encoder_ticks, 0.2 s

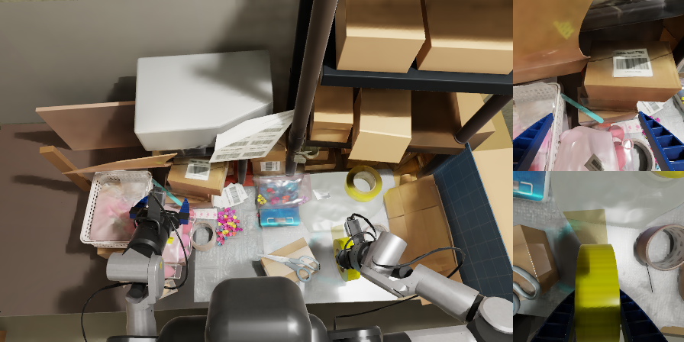R joints -10 -90 33 -132 124 -56 135, 278 -321 138, 27 5 -96, 17 -99 0, 41. L joints -3 10 6 -138 -167 -80 -85, 437 226 254, 81 -10 -58, -14 -99 -3, 102. Camera 47 -25 1369, 39 -2 -92, -4 -100 0
1933,1025,2418,544,3462,1406,3582,41,2010,2160,2114,473,152,1141,1080,102

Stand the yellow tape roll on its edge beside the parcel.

1933,1038,2426,553,3473,1405,3578,0,2010,2160,2114,473,152,1141,1080,102
